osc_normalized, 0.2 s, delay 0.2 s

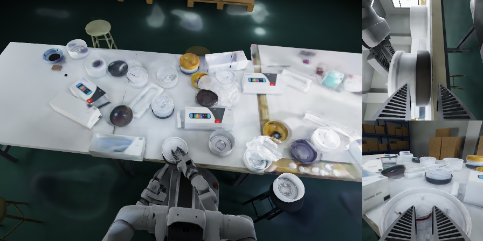R 471 90 99, 77 53 -34, 57 -82 0, 33. L 376 138 19, 91 -41 0, 0 0 -100, 55. Camera -112 25 1411, 53 3 -85, 10 -99 2

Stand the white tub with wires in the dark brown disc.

[0.002, -0.001, 0.001, 0.000, 0.000, 0.000, 0.52, 0.000, 0.000, 0.000, 0.000, 0.000, 0.000, 0.08]
